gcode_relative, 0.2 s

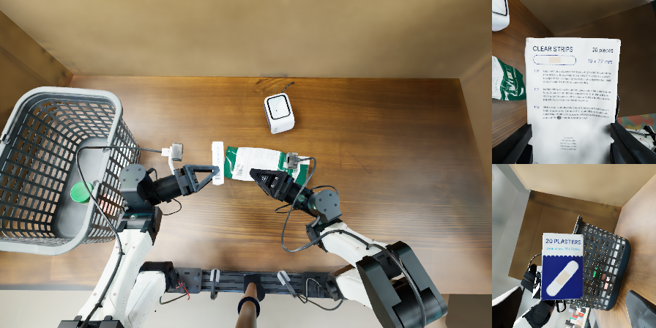R 274 -3 234, 44 89 12, 27 -1 -96, 98. L 271 105 256, 42 -90 -8, -25 -20 95, 58. Camera 55 7 898, 35 2 -94, 3 -100 -1

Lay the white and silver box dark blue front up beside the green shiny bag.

T1 G91 G1 X1.0 Y3.6 Z0.3 A0.7 B0.8 C0.7 S97.5
T2 G91 G1 X-2.6 Y-5.9 Z-3.1 A-0.9 B0.2 C-0.6 S52.0
